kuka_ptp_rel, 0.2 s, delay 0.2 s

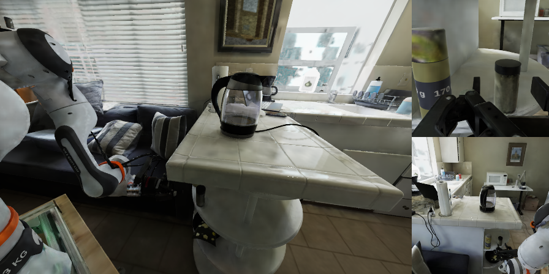R joints 67 66 -21 -127 -73 114 4, 423 9 -226, 61 -79 -5, -79 -61 0, 62. Camera 116 -319 228, 75 51 -43, 57 -82 3

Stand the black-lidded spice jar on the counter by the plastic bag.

PTP_REL {A1 -0.10, A2 0.84, A3 -0.16, A4 0.13, A5 -0.24, A6 0.10, A7 0.59}
GRIP(61.6)
